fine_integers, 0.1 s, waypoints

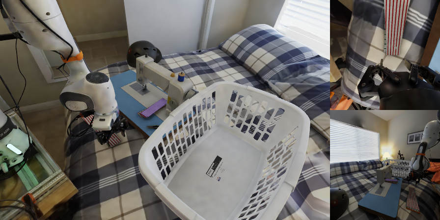R 316 -239 62, 0 -1 -100, 100 -9 0, 75. Camera 91 -713 732, 55 45 -70, 65 -76 2
31588,-23917,6242,23136,21137,-183,7452

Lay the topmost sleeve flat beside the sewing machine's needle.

31845,-23311,4986,23223,21137,18,7452
